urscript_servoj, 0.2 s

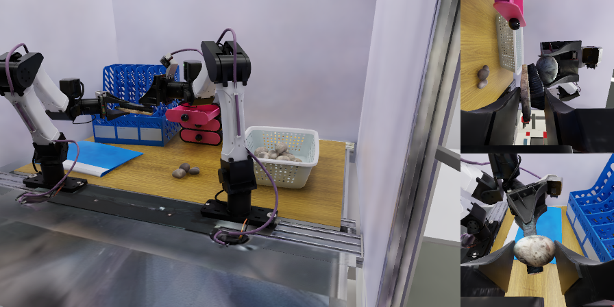R joints 42 101 61 42 -52 5, 267 112 242, -5 100 2, 100 6 -7, 57. L joints 12 65 15 47 67 -89, 250 188 208, 58 -81 -2, 2 -1 100, 33. Camera -763 -522 493, 89 28 -36, 31 -95 0
servoj([0.7252, 1.7695, 1.0704, 0.7331, -0.8992, 0.0883]) # right
rq_move(82) # right
servoj([0.2149, 1.1268, 0.2594, 0.8265, 1.1642, -1.5453]) # left
rq_move(154) # left

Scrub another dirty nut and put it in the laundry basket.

servoj([0.7791, 1.8407, 1.1376, 0.6903, -0.9154, 0.0725]) # right
rq_move(206) # right
servoj([0.2059, 1.1263, 0.2545, 0.8290, 1.1637, -1.5431]) # left
rq_move(255) # left
